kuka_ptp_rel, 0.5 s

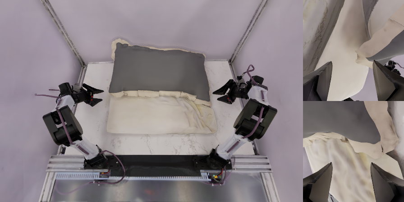R joints -32 106 76 -45 -49 8, 367 -369 126, 53 57 -62, -27 -59 -76, 57. L joints 28 99 62 -24 49 -39, 377 345 126, 64 -51 -58, 49 -31 81, 58. Camera -141 -14 977, 49 4 -87, 1 -100 -4

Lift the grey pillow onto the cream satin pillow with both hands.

R: PTP_REL {A1 0.49, A2 11.29, A3 3.45, A4 23.65, A5 -6.40, A6 20.22}
R: GRIP(77.1)
L: PTP_REL {A1 -2.53, A2 8.72, A3 2.30, A4 22.54, A5 6.08, A6 -13.80}
L: GRIP(76.9)
